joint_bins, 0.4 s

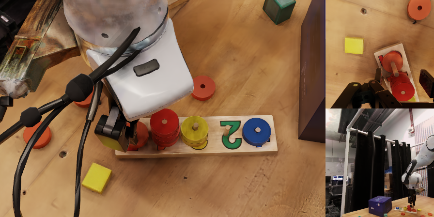R joints 3 17 -16 -119 8 137 -40, 576 -121 61, 2 2 -100, -38 93 1, 56. Camera 768 -289 581, -30 34 -89, 75 67 0

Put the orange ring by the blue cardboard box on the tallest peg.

140 126 132 130 126 125 148 174
